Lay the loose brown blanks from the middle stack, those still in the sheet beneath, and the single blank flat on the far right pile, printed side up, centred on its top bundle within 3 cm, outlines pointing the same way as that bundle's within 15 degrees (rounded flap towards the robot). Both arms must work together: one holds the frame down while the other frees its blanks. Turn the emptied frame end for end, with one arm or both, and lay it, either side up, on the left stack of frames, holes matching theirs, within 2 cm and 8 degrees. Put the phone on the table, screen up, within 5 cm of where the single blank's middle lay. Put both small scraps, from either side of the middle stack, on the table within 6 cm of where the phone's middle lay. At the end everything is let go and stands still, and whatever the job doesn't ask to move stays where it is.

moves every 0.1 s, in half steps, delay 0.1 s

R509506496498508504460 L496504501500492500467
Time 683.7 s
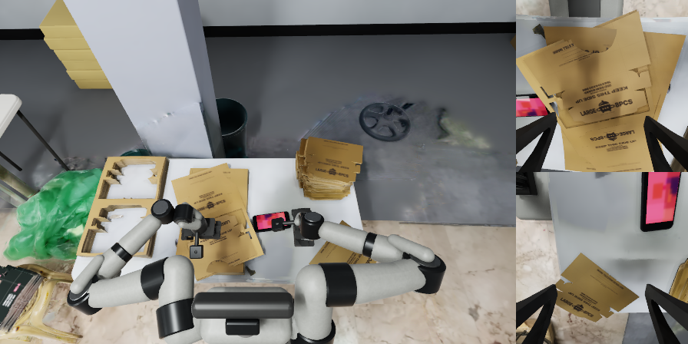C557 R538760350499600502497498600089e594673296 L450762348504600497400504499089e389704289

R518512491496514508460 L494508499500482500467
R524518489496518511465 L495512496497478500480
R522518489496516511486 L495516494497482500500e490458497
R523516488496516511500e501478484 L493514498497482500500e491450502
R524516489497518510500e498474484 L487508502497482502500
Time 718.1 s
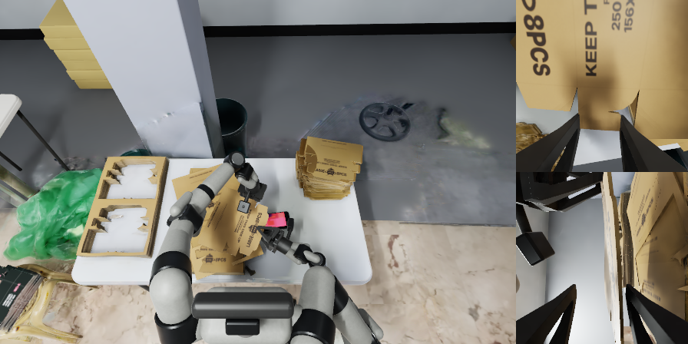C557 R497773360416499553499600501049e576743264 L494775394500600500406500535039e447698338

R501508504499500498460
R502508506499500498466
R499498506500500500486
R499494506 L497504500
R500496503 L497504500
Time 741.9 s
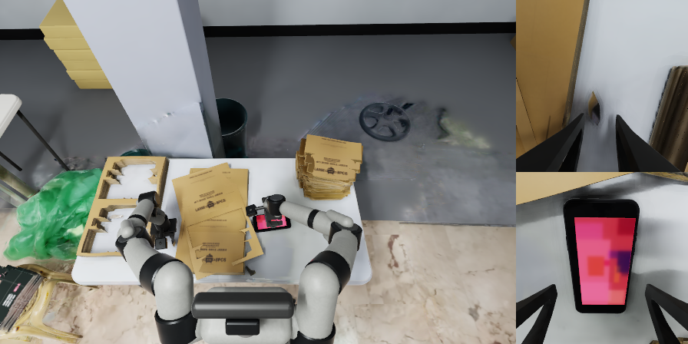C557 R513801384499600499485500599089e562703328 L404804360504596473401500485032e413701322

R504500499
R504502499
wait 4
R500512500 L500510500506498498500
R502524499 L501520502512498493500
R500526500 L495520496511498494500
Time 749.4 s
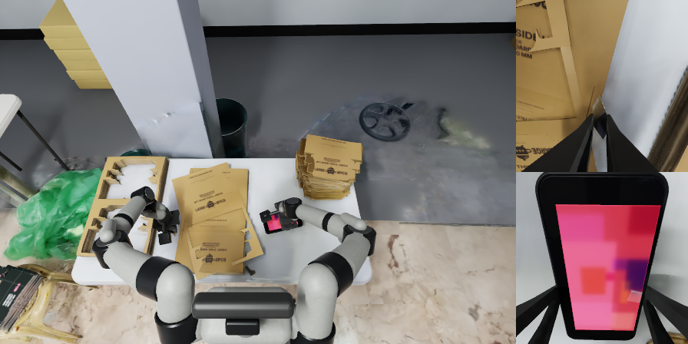C557 R529803380500600498475501597080e571699323 L413792366512598486402510481013e404690315

R519498496501492502490 L526496511
R522498496503492500490 L520498510501496502490
R522498493503490500490 L526498508
R526500491502490499490 L530498510502496499490
R528500491502490499490 L530498510502494499490
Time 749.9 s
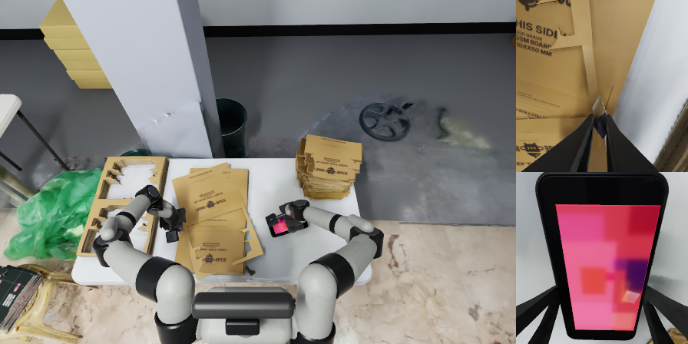C557 R534803377500600498469502595080e575697321 L419791368513598486403509478013e405688315

R524498495503490500490 L522500509
R522498493503490500490 L526500508502494499490
R522498493503490500490 L529500509503492500490
R526500491501490502490 L532502506501494502490
R528500491503490500490 L528500507501492502490
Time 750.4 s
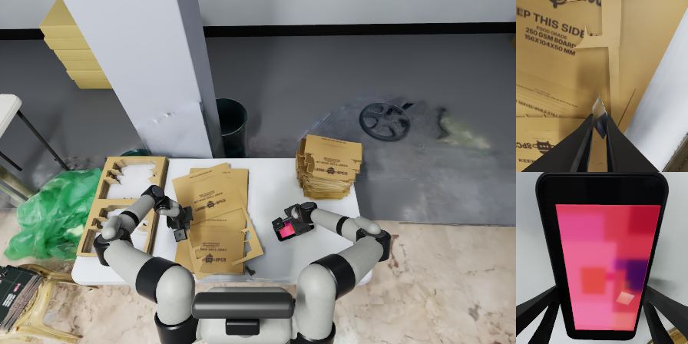C557 R540803375500600498462502592080e578694318 L426791369514598487404510473013e405688316

R525498494503492500490 L526500508502492499490
R522498493501492502490 L529500509502494499490
R522498493503490500490 L528502507501494502490
R527500493502488499490 L532502506500492500490e498508497
R527500490500490500490 L535500507502492499490e498510497
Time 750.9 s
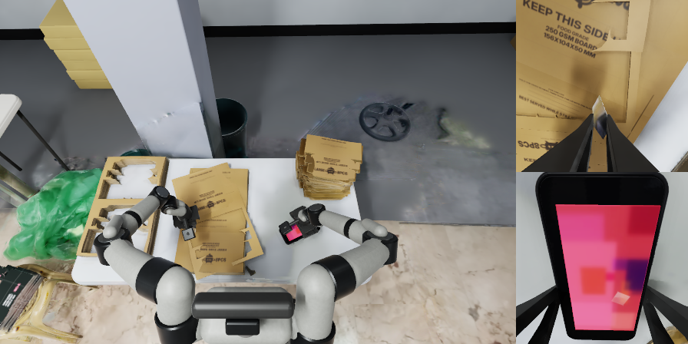C557 R547803372500600499455501589080e581691316 L432791370514598488406509467013e406687316

R525500494503492500490 L529502506502492499490
R530500493503492500490 L520506500498492501490
R530500490502490499490 L520506503498490501490
R530500490502490499490 L530504503500492500490
R531500492502490499490 L535502504502492499490
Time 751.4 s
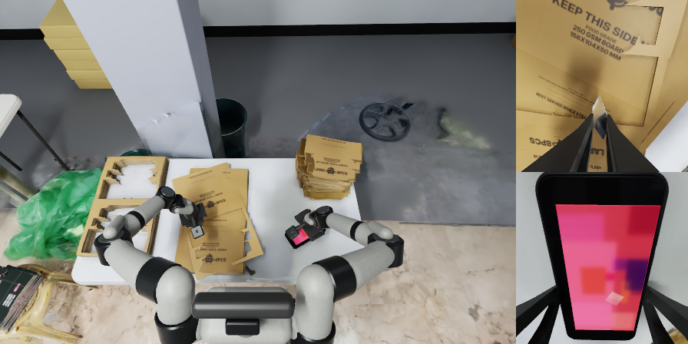C557 R552803369500600499448501586080e583689313 L439790372515598490409510461013e406688316

R530500493501492502490 L532502503500492500490
R528500491501492502490 L529502506500492500490
R534500492502492499490 L531504505500492500490
R536502491500492497490 L534504505500492500490
R536502491502492499490 L532504503500494500490
